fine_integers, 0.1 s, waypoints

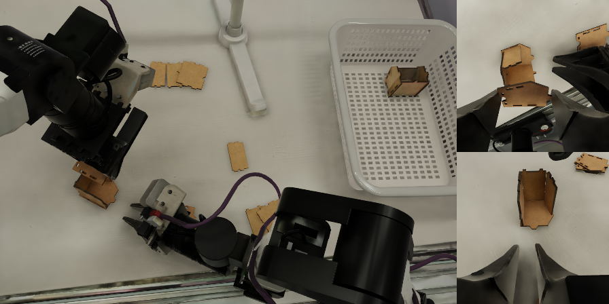R 179 104 30, 46 87 -16, 88 -47 -2, 21. L 241 147 123, 9 -16 -98, -49 -87 9, 60. Camera 21 5 719, 37 -9 -93, -2 -100 9
17935,10395,2996,-17060,-10124,-14336,2116,24056,14685,12294,29106,-7598,1975,5971

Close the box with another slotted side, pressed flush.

18322,11267,4378,-16537,-9779,-14894,2001,23453,16029,9520,30125,-7569,675,4916
